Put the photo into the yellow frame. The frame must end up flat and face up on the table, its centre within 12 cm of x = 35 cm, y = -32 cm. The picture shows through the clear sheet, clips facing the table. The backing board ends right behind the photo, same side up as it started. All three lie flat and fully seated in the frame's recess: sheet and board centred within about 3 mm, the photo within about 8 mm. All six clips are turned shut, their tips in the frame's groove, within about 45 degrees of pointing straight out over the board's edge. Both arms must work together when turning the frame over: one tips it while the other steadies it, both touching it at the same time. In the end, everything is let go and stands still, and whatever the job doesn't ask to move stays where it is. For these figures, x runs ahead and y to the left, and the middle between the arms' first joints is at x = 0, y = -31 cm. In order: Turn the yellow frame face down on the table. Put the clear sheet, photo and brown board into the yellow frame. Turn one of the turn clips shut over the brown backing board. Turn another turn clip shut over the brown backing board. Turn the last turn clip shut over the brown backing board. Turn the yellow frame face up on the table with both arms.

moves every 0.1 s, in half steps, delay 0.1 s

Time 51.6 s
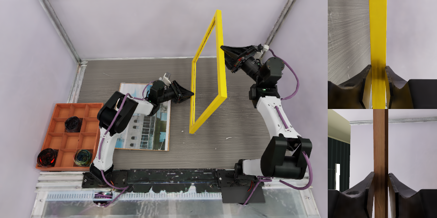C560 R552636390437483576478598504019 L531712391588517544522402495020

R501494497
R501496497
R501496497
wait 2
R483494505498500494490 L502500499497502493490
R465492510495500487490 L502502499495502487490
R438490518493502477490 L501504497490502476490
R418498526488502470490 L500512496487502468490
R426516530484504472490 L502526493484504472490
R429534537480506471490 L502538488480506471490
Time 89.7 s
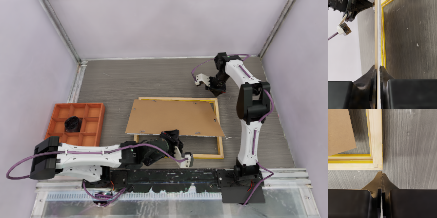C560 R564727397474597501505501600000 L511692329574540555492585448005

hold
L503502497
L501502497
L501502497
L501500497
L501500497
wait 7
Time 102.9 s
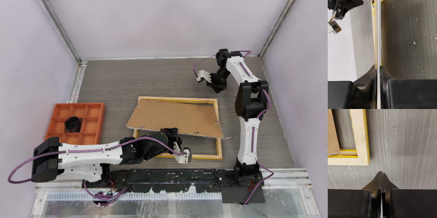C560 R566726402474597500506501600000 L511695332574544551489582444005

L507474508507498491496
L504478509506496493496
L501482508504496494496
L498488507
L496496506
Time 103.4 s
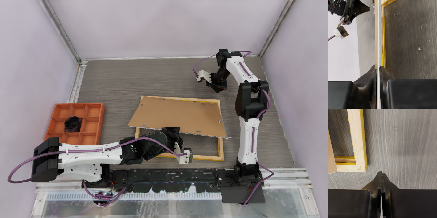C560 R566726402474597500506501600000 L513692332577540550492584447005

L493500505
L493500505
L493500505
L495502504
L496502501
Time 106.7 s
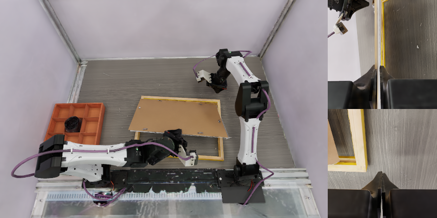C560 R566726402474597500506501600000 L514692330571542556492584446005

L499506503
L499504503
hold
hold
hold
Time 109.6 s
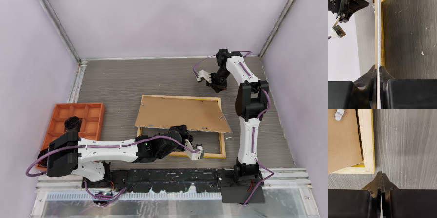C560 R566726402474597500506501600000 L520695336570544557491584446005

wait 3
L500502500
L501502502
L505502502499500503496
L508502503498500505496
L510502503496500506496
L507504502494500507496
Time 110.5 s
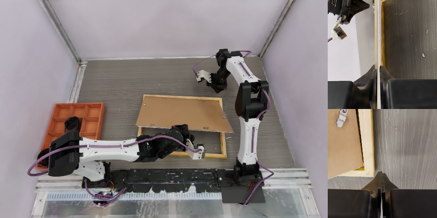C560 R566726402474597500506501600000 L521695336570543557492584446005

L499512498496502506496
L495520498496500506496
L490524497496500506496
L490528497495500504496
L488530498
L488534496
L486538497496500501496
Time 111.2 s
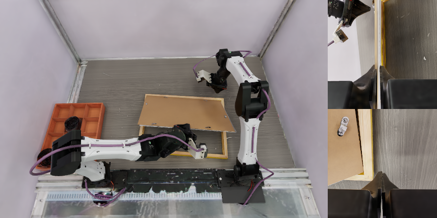C560 R566726402474597500506501600000 L523694337570543556491584446005

L483542496
L481544497498500501496
L480542497
L480542497500500500496
L478538498
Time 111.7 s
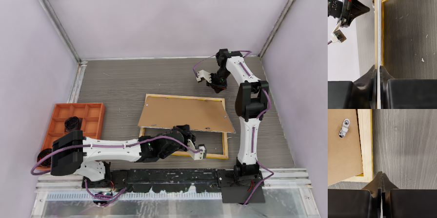C560 R566726402474597500506501600000 L523696336572541556493584447005

L478536500501500502496
L478532500501498502496
L478532500
L481530501501498502496
L481528501
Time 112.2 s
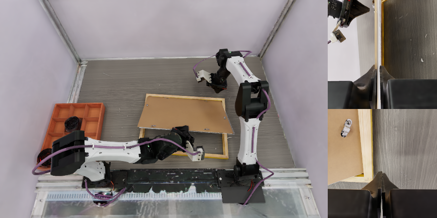C560 R566726402474597500506501600000 L522698336573539556494586449005

L481526501
L481526501
L483524500
L483524500
L483524500
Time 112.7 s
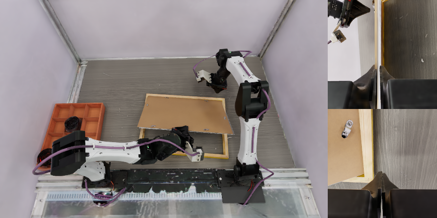C560 R566726402474597500506501600000 L522699336573538556494586450005

L485520500494496502496
L487516501494496502496
L487514501494496502496
L489512500494496502496
L489512500494496502496
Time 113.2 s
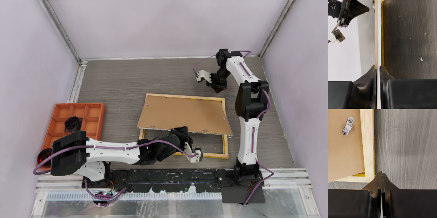C560 R566726402474597500506501600000 L521700336573538556493587451005

L492510501494496500496
L492510501494496500496
L492508501494496500496
L492510501494496500496
L494510500494496502496
L494512500
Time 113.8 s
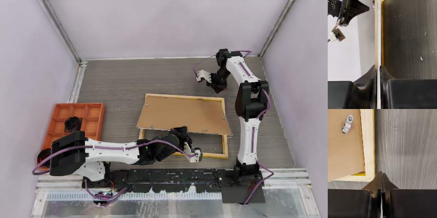C560 R566726402474597500506501600000 L520700336573538557494586450005

L496512500
L498508501
L500506500
L500506500
L500506500
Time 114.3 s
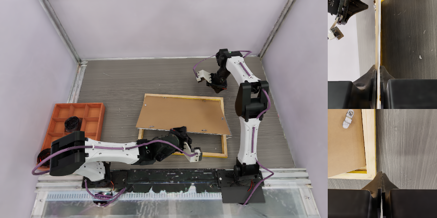C560 R566726402474597500506501600000 L520700336572539557494586449006

L500506500
L500506500
L500506500
R503502497 L500506500
R509502494 L500504500
R516506485500502500500 L500504500
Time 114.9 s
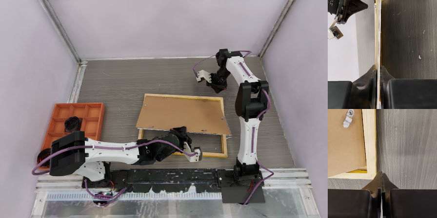C560 R566726401474597500506502600000 L520700336572539557494586449006

R522504479502504499500 L500504500
R528502478504504500500 L500504500
R530498484506506500500
R524502495509504501500
R516508502507502502500
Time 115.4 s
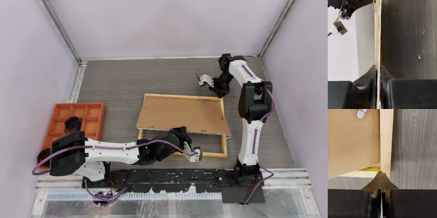C560 R569729395474597498509504600000 L520701336572539557494586448006

R507516508506500500500
R504518509
R503520507
R502522506
R502518506 L502502499
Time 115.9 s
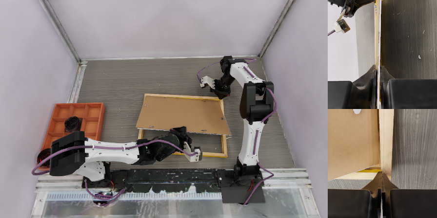C560 R570732395474597500510502600000 L520701336572539557494585448006

R503514507
R502512506 L505498502
R502512506 L507496502
R502512506 L510490503
R502512506 L512488504
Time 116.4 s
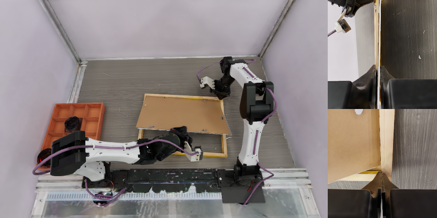C560 R570732395474597500510502600000 L520700337571540557494585448006

R502512506 L514486503
R501512504 L516484502
R503512501 L513486501504506499495
R503512497 L513486499504506499495
R502512495 L512490497504506499495
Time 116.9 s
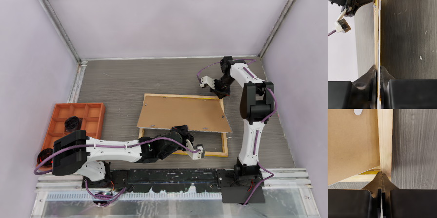C560 R570732397474597503510500600000 L521700338570541558494584447006

R502512495 L512492497504506499495
R502512495 L514496499504506500495
R502512495 L514500499504508500495
R502512495 L514502499504508500495
R502512493 L514504499504508500495
R501512491 L514506497504508500495
R501512491494498500500 L514508497504508500495
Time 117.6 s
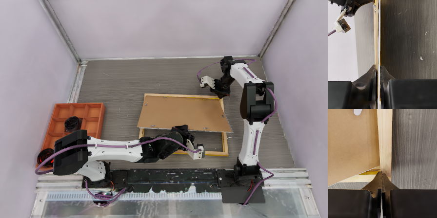C560 R570732397474597504510498600000 L522700338570541558494585447006

R502512488494498500500 L514506497504510500495
R502512488494498500500 L511504496504512499495
R500512489494500500500 L511504496504514499495
R499512487494500500500 L509504494503514497495
R499512487492500501500 L510504494503516497495
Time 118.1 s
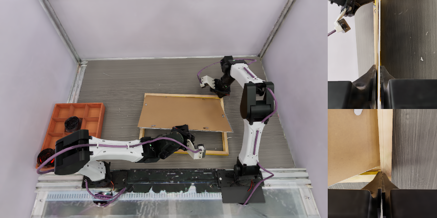C560 R571732398474596505509497600000 L522700339570541559495585447006

R499512486491500499500 L510504492502518495495
R499512486491500499500 L511504489502518495495
R499512486491500499500 L511502489502520495495
R500512483491500499500 L512502487502520493495
R500512483489500500500 L511500485502522493495
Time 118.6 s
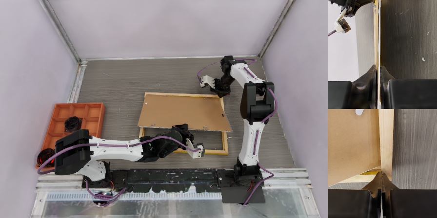C560 R571732399474596506509496599000 L522701340571540558494585448006

R499510481489500500500 L512500482501522491495
R497510482489500500500 L512500482501524491495
R497510482489500500500 L514498481501524491495
R499510481489500500500 L516498481501524491495
R499510481489500500500 L517496478501524491495
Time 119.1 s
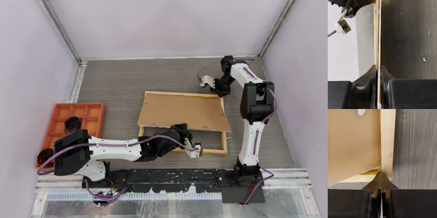C560 R571732399474596507509496599000 L521701340573539557494585448006

R499510481489500500500 L517496478501524491495
R499510481489500500500 L519496477499522492495
R499510481489500500500 L518496476499522492495
R499510481489500500500 L518496476500520494495
R499510481489500500500 L518496476500520494495
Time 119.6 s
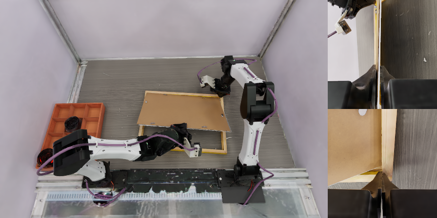C560 R571732399474596506509496600000 L521701341574539556494585448006

R499510481489500500500 L518496476500520494495
R500510483489502500500 L518496476500520494495
R500510483490502502500 L518496476500520494495
R500510483490502502500 L518496476500520494495
R500510483490500502500 L517496478500520494495
R499510486490500502500 L515494479500518494495
R497510488490500502500 L513490484500516496495
R498510490490500502500 L511486489501512497495
R497510493492500501500 L508482493502510499495
R498510494492500501500 L507480497503508501495
R498510494492500501500 L506478498503506501495
R499510496494500500500 L504478500
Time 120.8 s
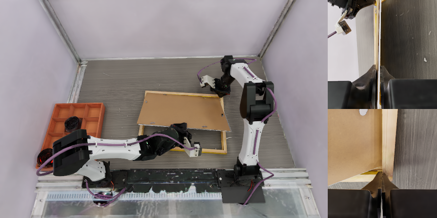C560 R571732399474597505509497600000 L521701341573539555494585448006

R497510497494500500500 L504478500503504501495
R499510496 L506480500504506500495
R499510496 L506480500504506499495
R499510496 L508482499504508499495
R499510496 L508482499506508498495
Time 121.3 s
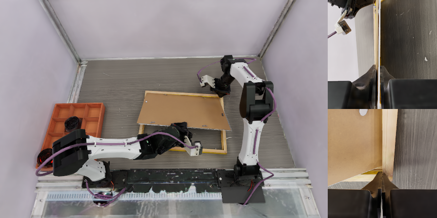C560 R571732399475597504509498600000 L521700341573541555493585447006

R499510496 L510482498506510498495
R499510496 L511484500506510498495
R499510496 L513484499506510498495
R499510496 L511482500506510498495
R499510496 L511482500506510498495
R499510496 L511484500506510498495
R499510496 L510484498506510498495
R500510496 L510484498506510498495
R500510496 L510484498506510498495
R500510496 L510484498506510498495
R499510496 L510484498506510498495
R499510496 L510484498506510498495
R499510496 L511484496506510498495
R499510496 L511484496506510498495
R499510496 L510482492506510498495
R499510496 L510482487506510498495
R499510496 L509482484506508498495
R499510496 L510482481506508498495
R499510496 L509482479506508498495
R499510496 L508482477506510498495
R500510496 L508482477506510498495
R499510496 L509482479506510498495
R499510496 L509482479506510498495
R499510496 L509482479506510498495
R500510496 L508484482506508498495
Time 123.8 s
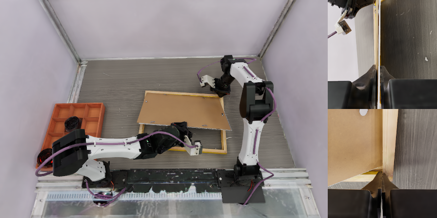C560 R571732399475597504509498600000 L521700342573541555493584447006

R500510496 L507484484505508496495
R499510496 L507486491505506496495
R499510496 L507490495505504496495
R499510496 L507492497503504497495
R499510496 L506492498503504497496
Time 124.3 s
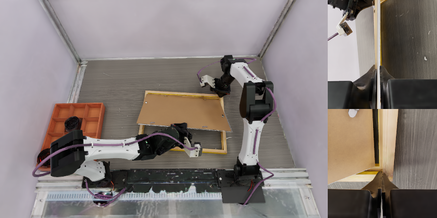C560 R571732399475597504509498600000 L521699340574541554492585448006

R499510496 L506492498
R499510496 L506492498
R499510496 L508492499
R499510496 L508492499
R499510496 L506492500
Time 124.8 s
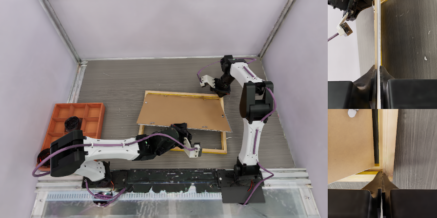C560 R571732399475597504509498600000 L521699340574540554492585448005

R500510496 L506492500
R500510496 L506492500
R499510496 L506492500
R499510496 L506492500
R499510496 L506494500
R499510496 L506494500
R499510496 L506494500
R499510496 L506494500
R499510496 L506494500
R499510496 L506494500
R499510496 L504494500
R499510496 L503496501
R500510496 L503496501
R500510496 L503496501
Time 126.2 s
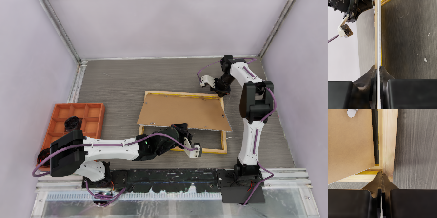C560 R571732399475597504509498600000 L521699339575540553492585448005

R500510496
R499510496
R499510496
R499510496 L499496503
R499510496 L497496503
R499510496 L495494504
R499510496 L491494506501498497496
R499510496 L491492504
R499510496 L491492504
R499510496 L490492502
R499510496 L490492502
R499510496 L491492504
R500510496 L491492504
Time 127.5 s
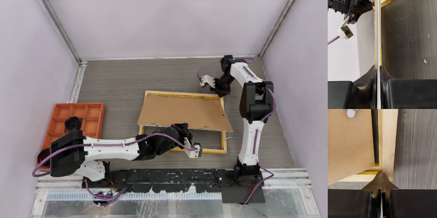C560 R571732399475597504509498600000 L522698339576539552492585448005

R500510496 L491494506
R499510496 L494494507
R499510496 L497496508
R499510496 L500496511
R499510496 L501496513502500499496
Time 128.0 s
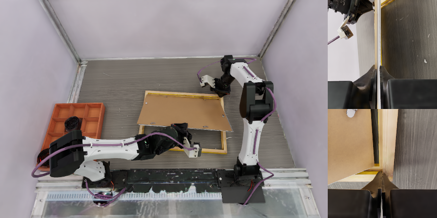C560 R571732399475597504509498600000 L521698339576539552492585448005

R499510496 L503498514
R499510496 L504498511
R499510496 L504498509
R499510496 L504498509
R499510496 L505498507
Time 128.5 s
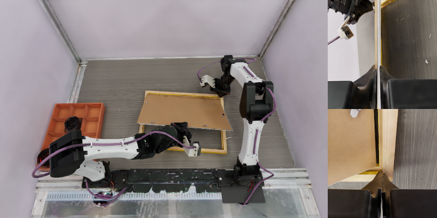C560 R571732399475597504509498600000 L521698340576539551492585447005

R500510496 L505498507
R499510496 L505498507
R499510496 L505498507
R499510496 L505498507
R499510496 L502498506
R499510496 L502496506
